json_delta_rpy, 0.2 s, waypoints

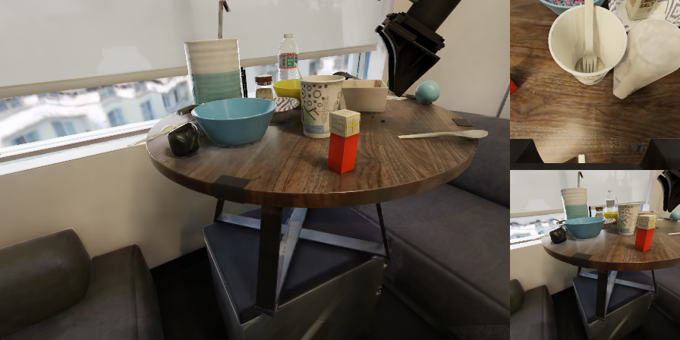R 450 -1 92, 40 34 -85, 67 -75 2, 38. Camera 207 493 189, 74 -48 -47, -57 -82 -6

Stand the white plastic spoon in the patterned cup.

{"arm": {"position": {"x": -38.7, "y": -16.9, "z": -22.0}, "rotation": {"roll": -10.3, "pitch": 12.3, "yaw": 1.3}, "grip": 0.53}}
